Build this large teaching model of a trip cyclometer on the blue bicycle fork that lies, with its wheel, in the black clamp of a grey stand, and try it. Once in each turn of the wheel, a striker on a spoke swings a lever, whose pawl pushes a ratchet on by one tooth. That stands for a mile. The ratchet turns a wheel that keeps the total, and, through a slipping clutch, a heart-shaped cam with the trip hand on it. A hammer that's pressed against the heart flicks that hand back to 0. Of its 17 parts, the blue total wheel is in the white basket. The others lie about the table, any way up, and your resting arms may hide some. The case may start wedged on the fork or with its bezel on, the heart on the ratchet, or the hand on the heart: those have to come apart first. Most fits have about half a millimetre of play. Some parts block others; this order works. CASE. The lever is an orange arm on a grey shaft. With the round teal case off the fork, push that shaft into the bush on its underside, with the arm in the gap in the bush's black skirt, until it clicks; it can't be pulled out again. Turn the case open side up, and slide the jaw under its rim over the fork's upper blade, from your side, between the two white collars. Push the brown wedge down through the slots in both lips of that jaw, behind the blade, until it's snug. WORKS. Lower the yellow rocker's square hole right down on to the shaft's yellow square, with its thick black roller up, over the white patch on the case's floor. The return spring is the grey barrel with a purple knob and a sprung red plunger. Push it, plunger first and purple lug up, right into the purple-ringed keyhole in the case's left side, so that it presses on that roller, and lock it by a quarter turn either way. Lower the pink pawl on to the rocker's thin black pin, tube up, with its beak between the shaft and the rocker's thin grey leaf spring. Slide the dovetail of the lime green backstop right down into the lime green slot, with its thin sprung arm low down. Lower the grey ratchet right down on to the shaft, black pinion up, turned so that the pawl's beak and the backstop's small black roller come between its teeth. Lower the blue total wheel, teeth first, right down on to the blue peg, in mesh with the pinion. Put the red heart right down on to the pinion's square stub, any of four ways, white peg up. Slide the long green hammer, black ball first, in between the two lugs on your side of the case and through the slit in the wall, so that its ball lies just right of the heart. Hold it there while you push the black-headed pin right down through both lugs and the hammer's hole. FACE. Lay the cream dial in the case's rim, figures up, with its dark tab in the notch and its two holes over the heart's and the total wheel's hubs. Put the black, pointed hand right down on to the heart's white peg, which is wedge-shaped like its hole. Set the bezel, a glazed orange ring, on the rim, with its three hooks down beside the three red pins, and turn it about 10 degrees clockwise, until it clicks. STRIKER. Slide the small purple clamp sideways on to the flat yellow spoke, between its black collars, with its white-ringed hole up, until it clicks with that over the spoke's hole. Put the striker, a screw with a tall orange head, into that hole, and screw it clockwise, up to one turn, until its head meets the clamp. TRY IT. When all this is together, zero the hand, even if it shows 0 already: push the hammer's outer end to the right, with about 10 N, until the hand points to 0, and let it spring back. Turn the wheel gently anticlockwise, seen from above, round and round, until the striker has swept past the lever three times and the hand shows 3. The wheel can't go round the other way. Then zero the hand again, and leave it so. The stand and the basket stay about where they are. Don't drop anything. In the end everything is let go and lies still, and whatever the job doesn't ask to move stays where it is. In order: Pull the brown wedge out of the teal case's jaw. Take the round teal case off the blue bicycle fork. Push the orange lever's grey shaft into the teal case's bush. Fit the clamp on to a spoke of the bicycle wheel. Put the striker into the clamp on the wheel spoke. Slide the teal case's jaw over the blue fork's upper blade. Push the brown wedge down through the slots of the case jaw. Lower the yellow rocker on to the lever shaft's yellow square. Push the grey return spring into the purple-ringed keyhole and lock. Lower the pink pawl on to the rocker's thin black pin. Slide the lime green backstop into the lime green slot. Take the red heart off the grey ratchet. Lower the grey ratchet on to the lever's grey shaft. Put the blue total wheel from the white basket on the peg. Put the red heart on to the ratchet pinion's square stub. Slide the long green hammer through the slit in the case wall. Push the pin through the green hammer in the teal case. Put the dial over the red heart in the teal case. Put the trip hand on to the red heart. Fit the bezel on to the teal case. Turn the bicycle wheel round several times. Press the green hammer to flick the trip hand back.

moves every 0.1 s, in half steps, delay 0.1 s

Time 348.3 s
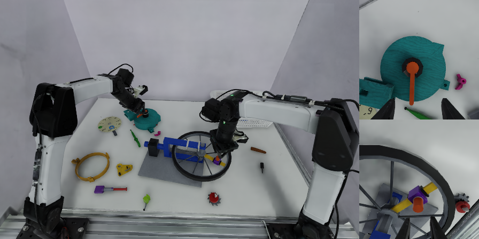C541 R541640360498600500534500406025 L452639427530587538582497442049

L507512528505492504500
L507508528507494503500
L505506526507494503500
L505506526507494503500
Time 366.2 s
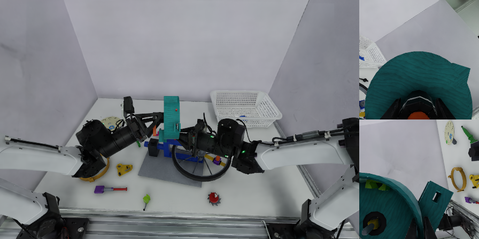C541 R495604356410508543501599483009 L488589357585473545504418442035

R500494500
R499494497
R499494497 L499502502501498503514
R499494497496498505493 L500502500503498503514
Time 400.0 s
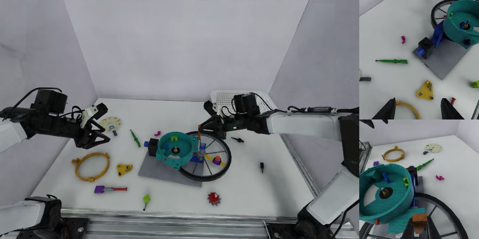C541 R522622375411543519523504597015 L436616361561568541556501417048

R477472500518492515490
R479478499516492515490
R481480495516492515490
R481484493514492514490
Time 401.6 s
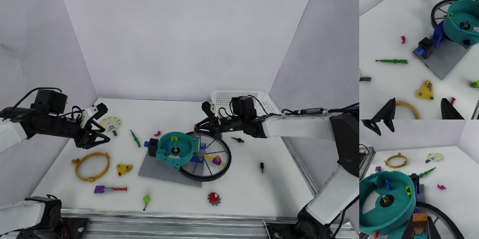C541 R518621374408535518518499598015 L436616361561568541556501417048

R502494501
R502496501
R504496501
R502496501
R502496501
R502496501
R502496501
hold
R502496501
R502496501
hold
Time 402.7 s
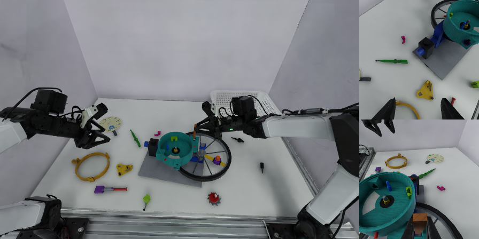C541 R518621374408534518518499598015 L436616361561568541556501417048

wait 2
R501504503
R501504503
hold
R500502500
R500502500500502500490
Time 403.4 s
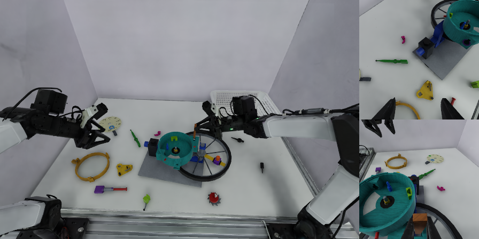C541 R518620374408534518518498598015 L436616361561568541556501417048

hold
R500502500
R500506500
R500508500
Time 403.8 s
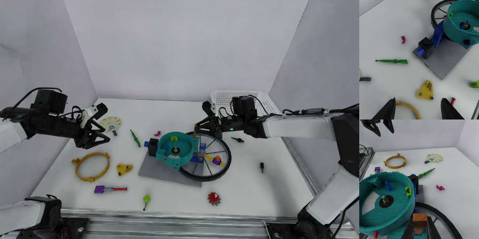C541 R518621375408535519519498598015 L436616361561568541556501417048

R500508500
R499506502
R499506504
R499510504
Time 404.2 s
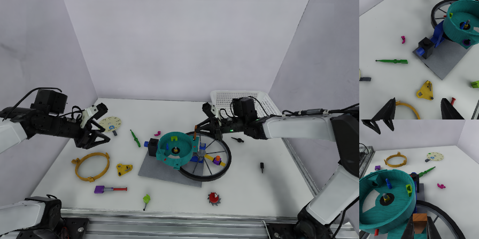C541 R519622374408535518519499598015 L436616361561568541556501417048

R498514506
R497520503
R496518505
R496518505
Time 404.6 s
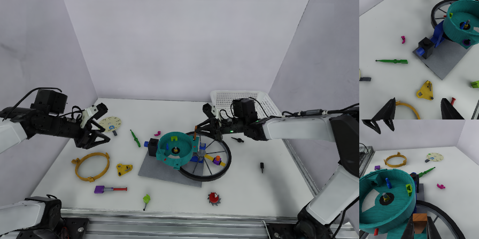C541 R519622374408534519519498598015 L436616361561568541556501417048

R496518505
R496518505
R496518505
R499518504
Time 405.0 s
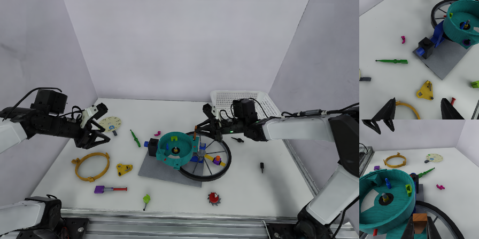C541 R519623374408534519519497598015 L436616361561568541556501417048

R499512502
R500506500
hold
hold
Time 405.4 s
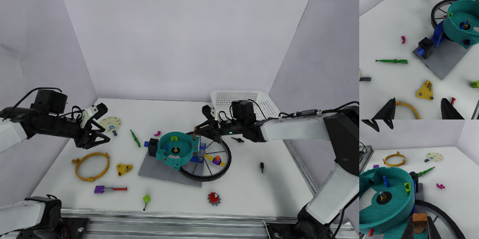C541 R518624375408534519519497598015 L436616361561568541556501417048

hold
R499510497
R499520497
R499528497
R500532500
R500530500
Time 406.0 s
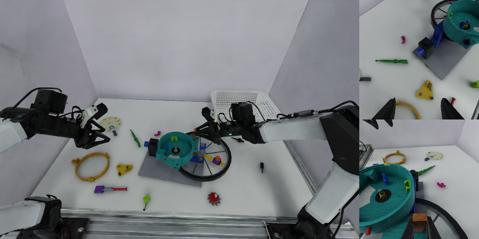C541 R518627374408534519519498598015 L436616361561568541556501417048

R500524500
R500520500
R500518500
R500520500
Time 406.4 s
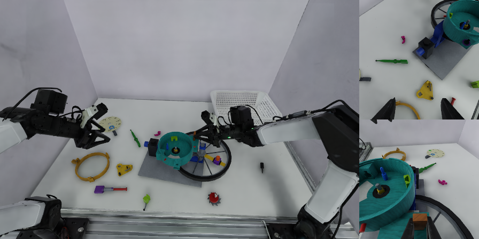C541 R518631374408534518519498598015 L436616361561568541556501417048

R500520500
R501516503
R501512503
R501512503
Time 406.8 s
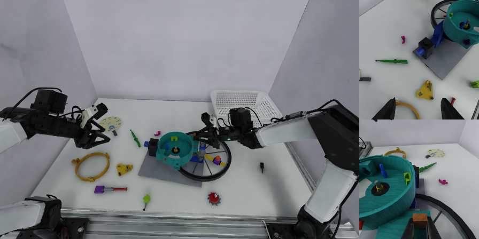C541 R518633374407533518519498598015 L436616361561568541556501417048

R502510501
R502510501
R502510501
R502510501
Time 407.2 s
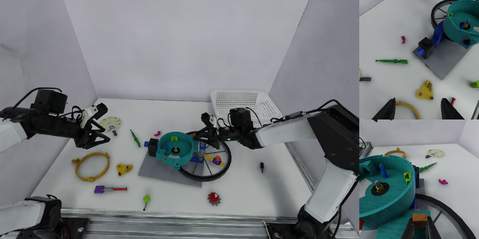C541 R518633374407533518519498598015 L436616361561568541556501417048

R502510501
R501510503
R500510500
R500508500
R500508500
R500508500
R500508500
R500508500
R500508500
R500502500498500499514
R499496502500500500510
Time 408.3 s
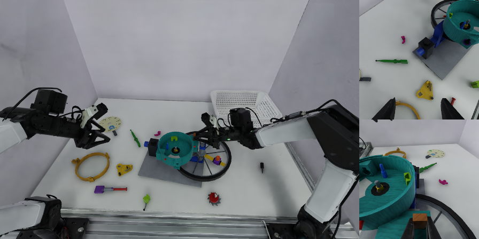C541 R518633374407533518519498598015 L436616361561568541556501417048

R506496500500500500509
R514484497
R519484494
R523482490
R528480489
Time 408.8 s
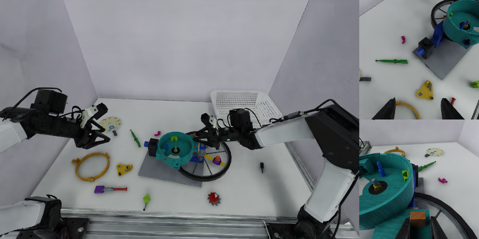C541 R519634375408533519520498598025 L436616361561568541556501417048

R530478488
R528476487
R525476486
R518474486
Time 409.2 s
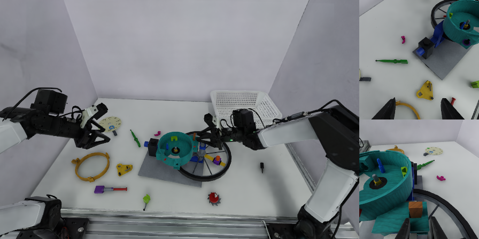C541 R522634375408534520521498598025 L436616361561568541556501417048

R512474485
R508474486501494503500
R507474488501494503500
R507474488501494503500
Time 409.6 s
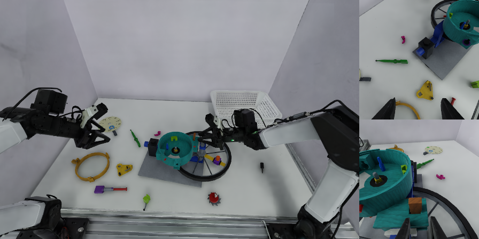C541 R522634374408534520521498598025 L436616361561568541556501417048

R507474488501494503500
R504474489503494503500
R500474494505496504500
R499480497505498504500
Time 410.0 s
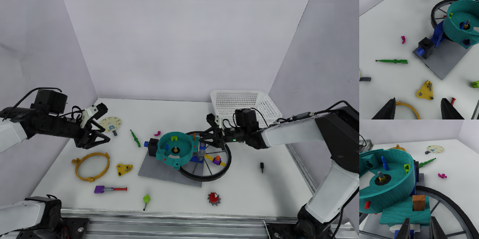C541 R524633373408535518519500598025 L436616361561568541556501417048

R497488501
R499494502
R499496504
R499496504
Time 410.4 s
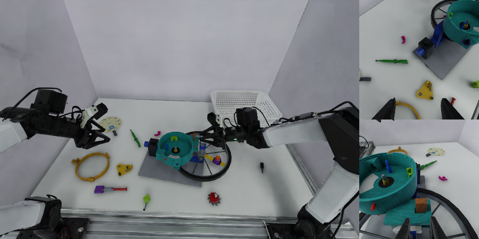C541 R524631372408534518518499598025 L436616361561568541556501417048

R499496504
R499498504
R499498504
R499496504
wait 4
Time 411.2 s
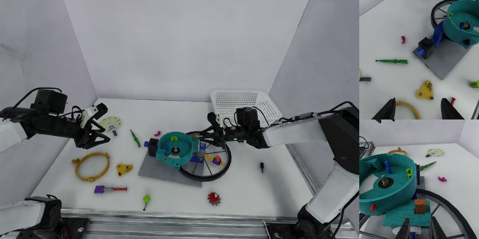C541 R523631373407533518518498598025 L436616361561568541556501417048

hold
hold
R496460505497502497475
R493420508495504496475
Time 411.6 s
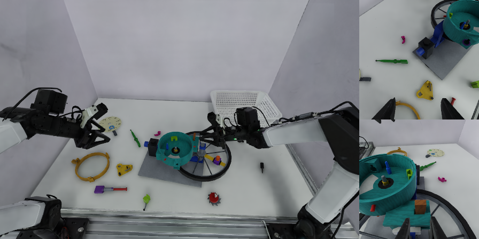C541 R523631373407533518518498598019 L436616361561568541556501417048

R480408520486510486488
R468412533479514477500
R463458535466520466500
R462506528454522457500
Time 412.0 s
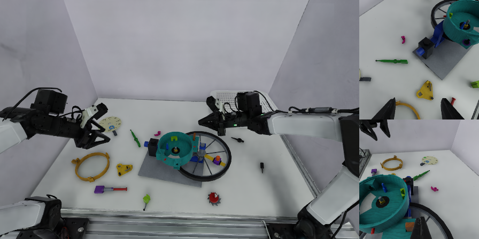C541 R520614378409534522523496597000 L436616361561568541556501417048

R467546524448526451500
R473564520445526447500
R487562506451526443500
R497552492457526443500
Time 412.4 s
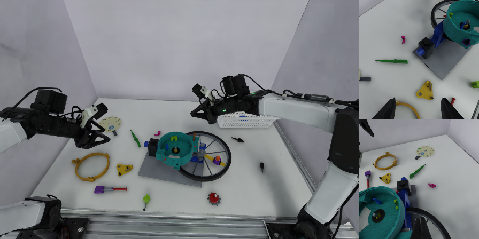C541 R513611384418552524532507594000 L436616361561568541556501417048

R506548479462524441500
R511550472465524440500
R516556470466524438500
R520562469468524439500
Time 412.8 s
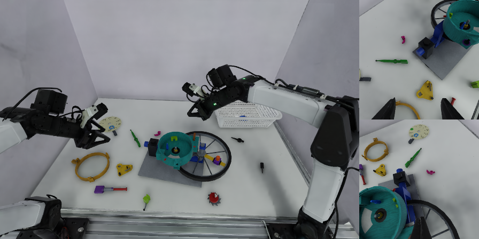C541 R511611384434571524544511589000 L436616361561568541556501417048

R529570462470522437500
R535574458473522436500
R544572452477518436500
R545564453482516440500
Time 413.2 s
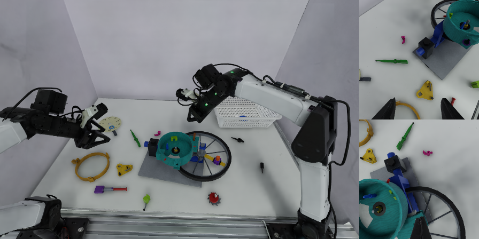C541 R511617381454586521554508584000 L436616361561568541556501417048

R545554459486512448500
R537538469489510462500
R529526481493506474500
R519528488494504481500
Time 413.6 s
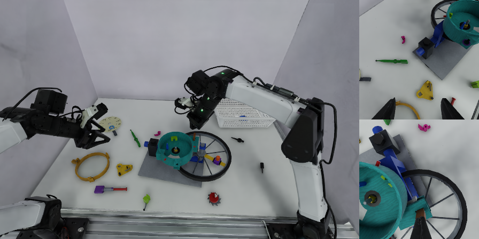C541 R515622376472594518559502581000 L436616361561568541556501417048

R512532490495502485500
R511536489494500487500
R509542488494500487500
R508542490493500489500
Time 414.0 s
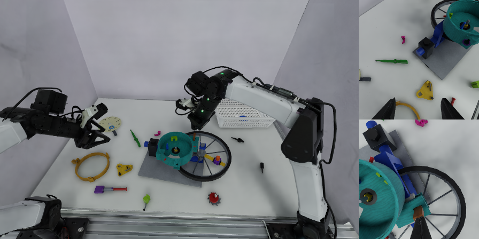C541 R516624376475595518560501580000 L436616361561568541556501417048

R505538493497500490500
R502536494498500493500
R502534494498500493500
R502524494498500493500
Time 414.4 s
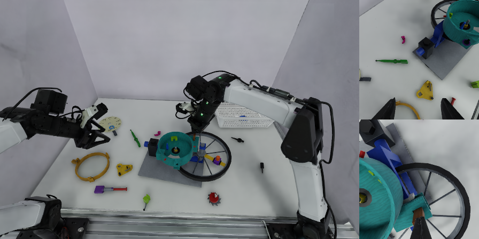C541 R517628375476596516560501580000 L436616361561568541556501417048

R502514494500500494500
R505512493498500493500
R505514491498500493500
R505514491498500493500
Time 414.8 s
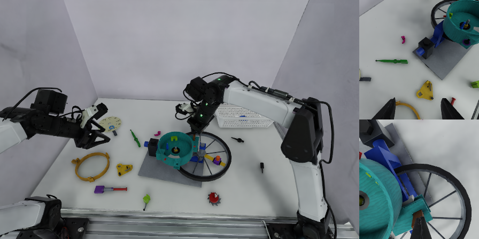C541 R516629376476596517560501580000 L436616361561568541556501417048

R505512491498500493500
R505512491498500493500
R505512491496500494500
R505510491495500496500
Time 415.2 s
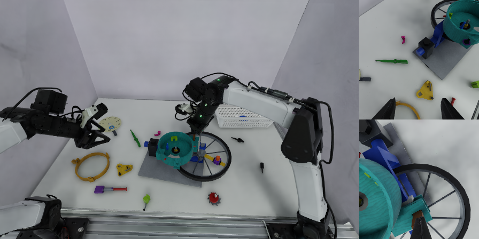C541 R516629376477596518560499580000 L436616361561568541556501417048

R505510491495498496500
R505510491495498496500
R505510491495498496500
R505510493495498496500
R502508494
R504508495
R504508495
R504508495
R504508495
R504508495
R503508497
R503508497
R503508497
R503508497
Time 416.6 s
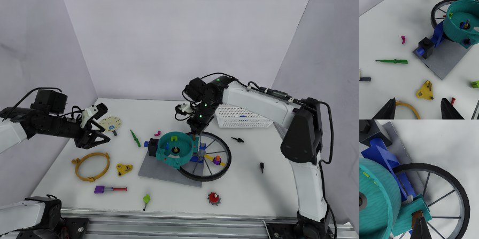C541 R516629376478596518560499580000 L436616361561568541556501417048

R503506497
R503506497
R503506497
R503506497
R503490497
R502476494
R502460494
R502444494
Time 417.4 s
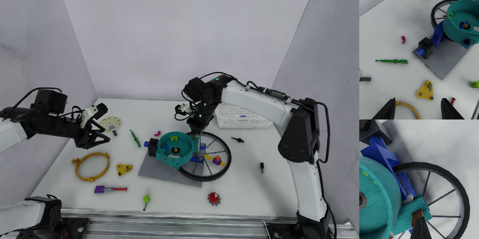C541 R517629375480597516560499580000 L436616361561568541556501417048

R498444499504500506500
R490446509511502511500
R483446517515502516500
R476446523518502520500
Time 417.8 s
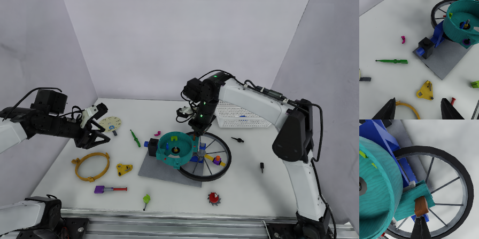C541 R520629372488599508560500580000 L436616361561568541556501417048

R472444528520502520500
R472444530519502522500
R474446529520502520500
R478454524516502519500
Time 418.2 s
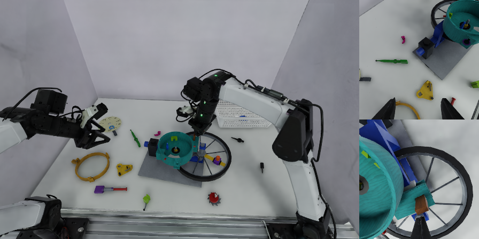C541 R520627372487599510560500580000 L436616361561568541556501417048

R482462519513502516500
R488466515510502512500
R492474510507502509500
R496486505504502506500
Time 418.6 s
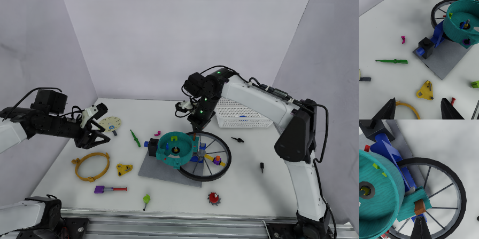C541 R517623374481597515560499580000 L436616361561568541556501417048

hold
R503506499
R503512497
R505514498
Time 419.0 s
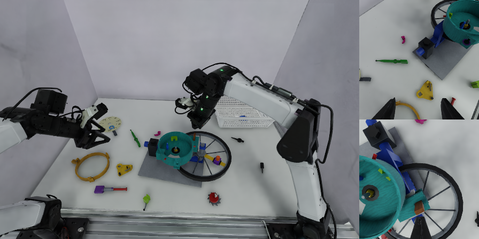C541 R516621375478596518560499580000 L436616361561568541556501417048

R504514495
R506512496
R503510497
R503506499
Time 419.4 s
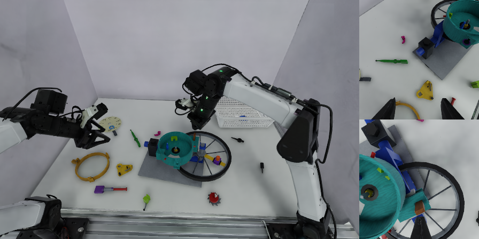C541 R517622375479596517560499580000 L436616361561568541556501417048

hold
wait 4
R526488504500500504500 L504512501491494501500
R554478510500500511500 L508524501482488504500
R574464513500500517500 L509532504473484503500
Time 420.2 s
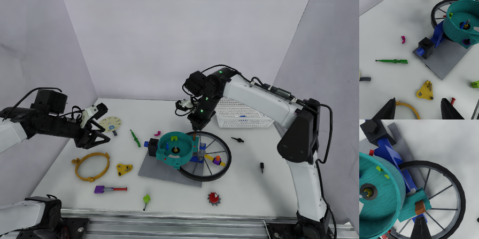C541 R518623374479597515560500580000 L436616361561568541556500417048

R584448521506498524500 L511540504468480505492
R580446520511496528500 L507538505467476507492
R572458508510492525500 L507536503469474510494
R568466500512490526500 L507532503470472510495
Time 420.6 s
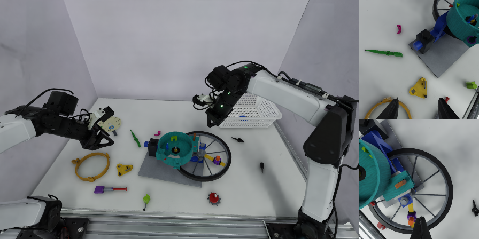C541 R533617375472594516563506577000 L438623361557575534561489422041

R569470498514490526500 L507530503470470512495
R571476493514490525500 L505530504472468513500
R571476488518490526500 L506532502474468514495
R568478485522490527500 L504534500473466515495
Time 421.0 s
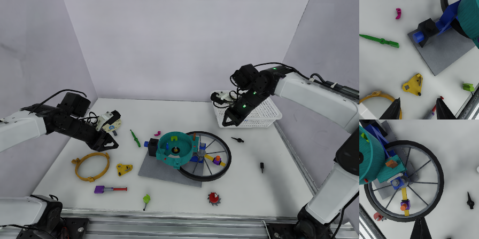C541 R546614373462590520563510577000 L441628361550582528569481430036

R565486480522490526500 L503532499475468516500
R561490474527490525500 L503532499476466519495
R558494471529488524500 L502532501478466519495
R554500469529488524500 L503532499480466520500
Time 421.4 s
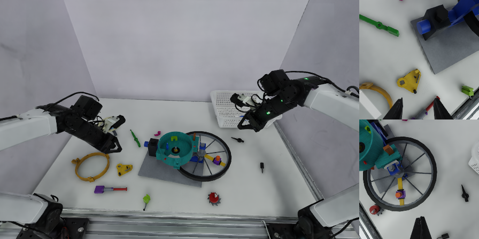C541 R559613368453584527562510577000 L443634360541588522578478442029

R551506466534488523500 L503532497481464523495
R548512465536488522500 L501532496482462525495
R540518462538488519500 L500530496486464525500
R520504482529488513500 L500536496489458530500
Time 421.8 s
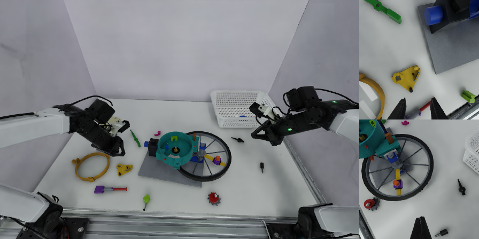C541 R570617359445575538562506578000 L445640358530594518587480454024

R502494501521488508500 L498538495492456531500
R488490515512488507500 L497530497494462528500
R490498515507490505500 L492526503498468523500
R493502512503492503500 L488520508502474518500
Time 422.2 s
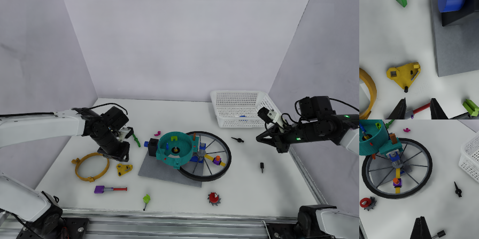C541 R572616357441568544560500580000 L447647356517597515594488468024

R496504511501494503500 L490520509503480516500
R497504507 L493518508504484512500
R498502506 L495518509505486510500
L496516509505488510500
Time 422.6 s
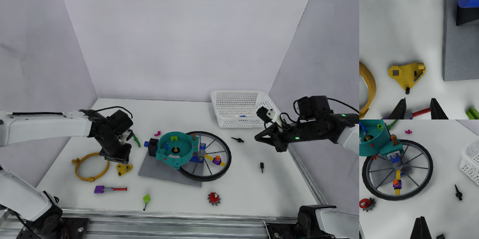C541 R572617358439567542558501582000 L446650356511598514597493476024

L495520507503490510500
L494522504502490511500
L493516506503492510500
L492512503503494508500
